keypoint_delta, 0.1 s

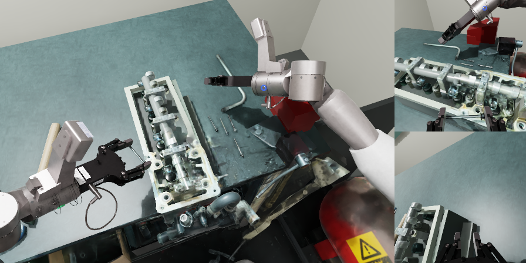R 39 573 513, -74 50 44, 67 60 44, 20. L -130 533 274, 68 40 62, 65 6 -75, 60. Camera 689, 0 85 53, 100 0 0

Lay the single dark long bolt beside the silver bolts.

R512493468479455485470474488 L530469529500487506521479493
